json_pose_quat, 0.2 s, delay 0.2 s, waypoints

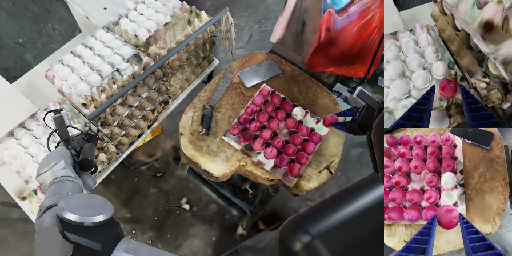R 248 -318 230, 54 28 -80, 45 -89 0, 39. L 586 441 188, 73 -4 -68, -5 -100 0, 45. Camera 128 256 984, 36 -18 -91, -44 -90 0
{"right": {"position": [0.248, -0.318, 0.230], "rotation": [0.076, -0.922, -0.219, -0.310], "gripper": 0.039}, "left": {"position": [0.586, 0.441, 0.188], "rotation": [0.011, 0.917, -0.022, 0.399], "gripper": 0.045}}

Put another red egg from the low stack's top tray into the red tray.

{"right": {"position": [0.249, -0.318, 0.217], "rotation": [0.077, -0.922, -0.220, -0.310], "gripper": 0.033}, "left": {"position": [0.585, 0.441, 0.174], "gripper": 0.046}}
